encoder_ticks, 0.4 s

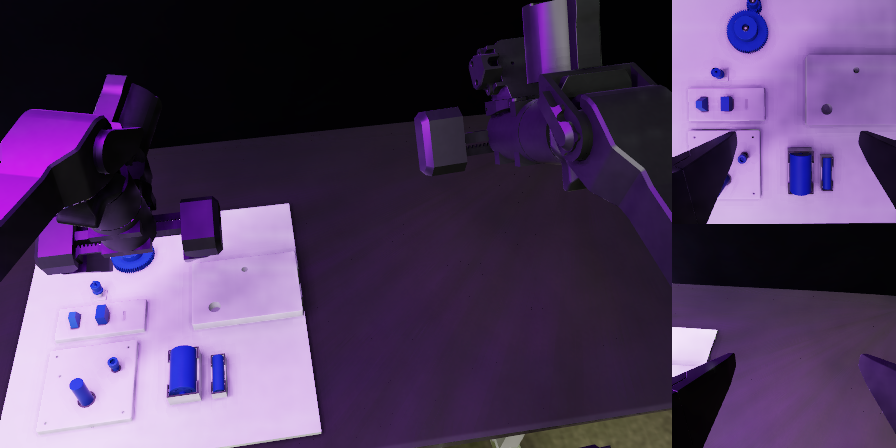R joints -1 69 74 -44 -1 -1, 349 -249 281, 78 2 -63, 2 -100 -1, 85. L joints -20 96 86 -64 -5 -16, 347 138 159, 29 -2 -96, -5 -100 0, 86. Camera -121 13 706, 65 -14 -75, -21 -98 0
2040,2830,2886,1546,2034,2040,85,1818,3138,3032,1315,1994,1862,86

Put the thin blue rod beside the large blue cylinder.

done
